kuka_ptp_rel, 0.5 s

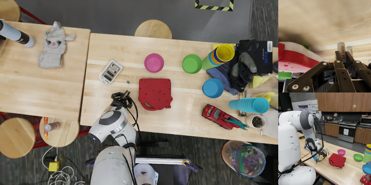R joints 29 10 -11 -144 -104 148 145, 504 93 49, 62 -36 -70, 50 86 1, 14. Camera 449 -3 963, 6 3 -100, -1 -100 -3

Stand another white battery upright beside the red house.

PTP_REL {A1 0.03, A2 1.05, A3 0.03, A4 0.49, A5 -0.78, A6 -0.03, A7 1.10}
GRIP(0.0)
